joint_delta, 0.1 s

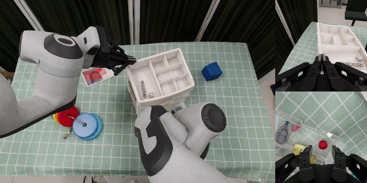R joints -34 -17 62 -166 66 155 52, 329 -128 99, 10 21 -97, -76 64 6, 43. L joints -26 -2 13 -138 -84 136 79, 521 24 263, 29 -77 -56, -94 -35 0, 1. Camera 168 -31 847, 38 3 -93, 9 -100 1

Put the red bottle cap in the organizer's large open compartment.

R473515517516448494526501 L499504499497501504501499
